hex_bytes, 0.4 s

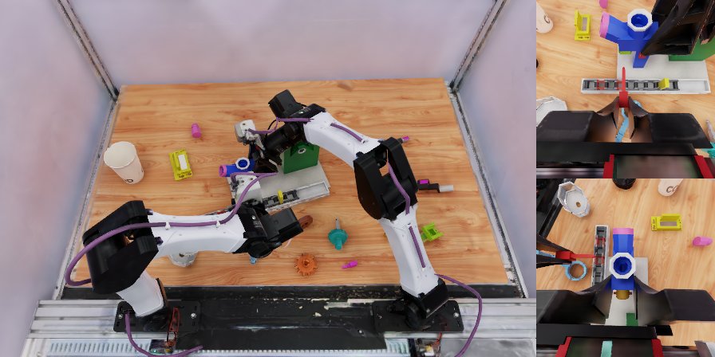R -80 855 543, -82 52 -24, -29 -1 96, 34. L -88 864 418, -25 51 83, 96 0 29, 15. Camera 955, -3 86 51, 100 4 0

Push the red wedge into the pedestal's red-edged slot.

8137F87FC806818812745800800800800800800FFF
